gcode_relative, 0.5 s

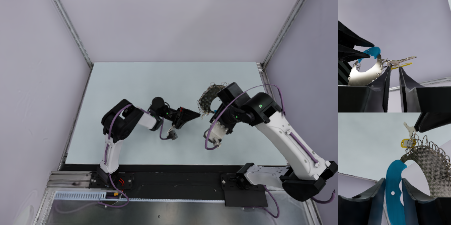R 220 -183 279, 35 20 -92, 49 79 36, 27. L 256 -92 186, -42 -91 4, 45 -25 -86, 12. Camera -171 14 939, 51 2 -86, 2 -100 -2

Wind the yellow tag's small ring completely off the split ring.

T1 G91 G1 X0.3 Y0.3 Z0.0 A0.0 B0.0 C0.0 S0.0
T2 G91 G1 X0.1 Y-0.3 Z-0.1 A-0.1 B0.0 C-0.3 S11.2
